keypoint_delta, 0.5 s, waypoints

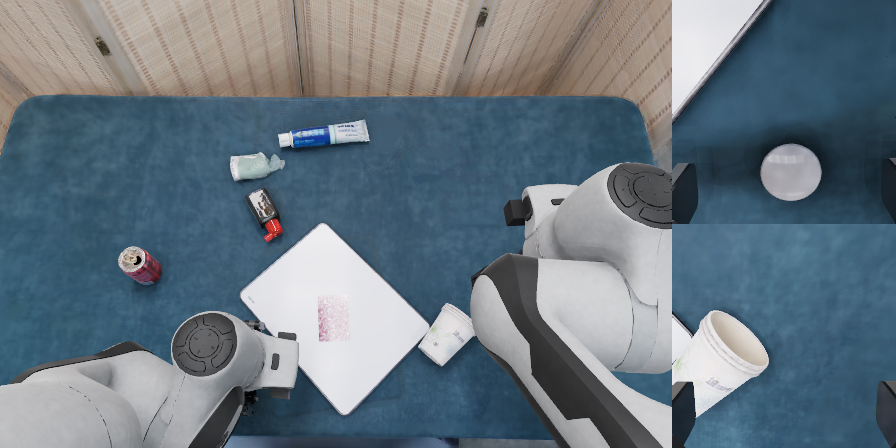R 256 681 170, -1 100 0, 100 1 4, 85. L -147 846 74, 0 100 0, -9 0 -100, 85. Camera 868, -1 93 38, 100 1 0

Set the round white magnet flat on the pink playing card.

R500502503496500500505500500 L500500498499499500499499500
